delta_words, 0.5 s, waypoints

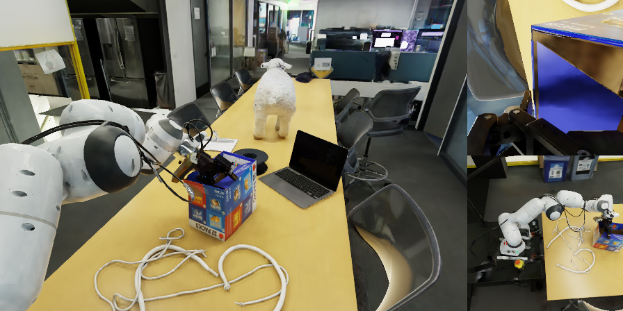R -18 521 817, 75 65 -17, -57 75 34, 88. Camera 706, 0 44 90, 100 1 0

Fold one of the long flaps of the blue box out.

R right 1 up 2 near 2 tipaway 0
